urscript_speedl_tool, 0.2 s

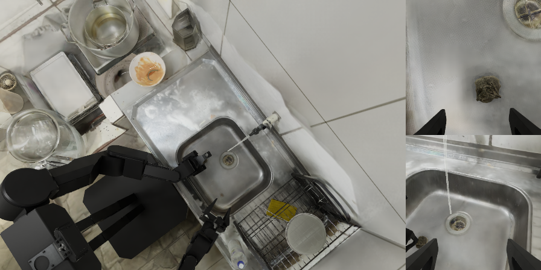R 77 1019 -189, 51 42 75, 82 1 -57, 63. L -19 1218 -2, 33 91 23, 53 2 -84, 57. Camera 1287, 0 99 10, 100 0 0

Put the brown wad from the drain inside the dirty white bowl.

speedl(in_tool([0.001, 0.000, -0.002, 0.00, 0.00, 0.00]), a=5) # right
rq_move(89) # right
speedl(in_tool([0.002, 0.000, -0.003, -0.01, 0.00, 0.01]), a=5) # left
rq_move(109) # left
